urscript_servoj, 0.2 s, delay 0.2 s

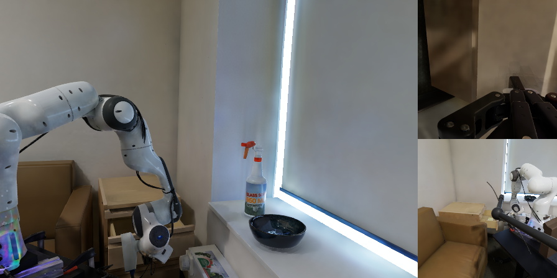R joints -15 68 -7 -106 107 120 -83, 540 -43 -131, 52 64 -56, 34 44 83, 0. Camera -379 -817 498, 89 45 -11, 46 -89 3
servoj([-0.2578, 1.1801, -0.1172, -1.8535, 1.8609, 2.1028, -1.4449])
rq_move(255)

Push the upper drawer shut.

servoj([-0.1966, 1.1918, -0.0752, -1.7955, 1.9124, 2.1786, -1.3958])
